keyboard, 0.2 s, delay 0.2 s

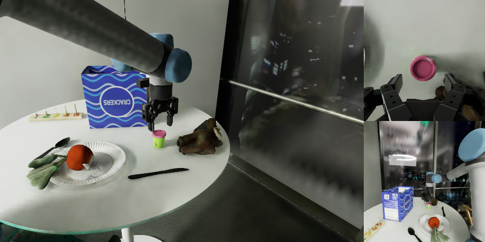R -58 349 682, 0 100 -1, 75 0 66, 69. Camera 438, 2 43 90, 100 -5 0

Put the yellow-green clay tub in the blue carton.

> a1 f9 w1 x1
